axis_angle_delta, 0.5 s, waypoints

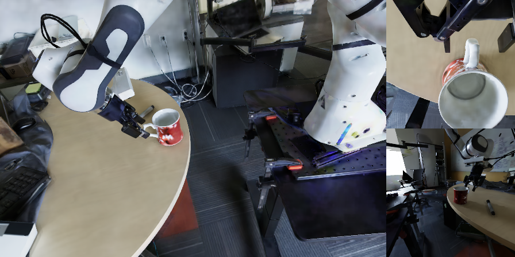R 576 -91 69, -49 -14 -86, 27 -96 1, 70. Camera 402 467 572, 2 -72 -69, -99 8 -11

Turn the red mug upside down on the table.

position: -0.6 0.1 -0.7; rotation: 0.68 -0.68 -0.28 1.7; gripper: 1.6
